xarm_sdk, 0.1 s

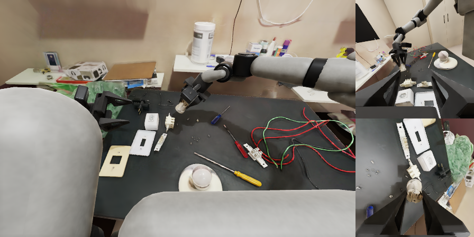R 510 25 121, 3 52 -85, 52 72 46, 35. L 399 214 181, 0 -100 0, -94 0 -34, 67. Base. Camera 66 60 487, 70 -1 -71, -1 -100 0
right.set_servo_cartesian([510.5, 24.5, 120.7, 151.7, -14.4, 151.7])
right.set_gripper_position(332)
left.set_servo_cartesian([399.5, 214.1, 180.5, -90.5, -70.0, -179.5])
left.set_gripper_position(635)
base.move(0.0, 0.0, 0.0)

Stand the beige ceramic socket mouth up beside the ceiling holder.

right.set_servo_cartesian([493.9, 19.9, 130.0, 141.5, -18.4, 155.5])
right.set_gripper_position(271)
left.set_servo_cartesian([400.0, 201.1, 176.4, -89.8, -70.3, -179.4])
left.set_gripper_position(633)
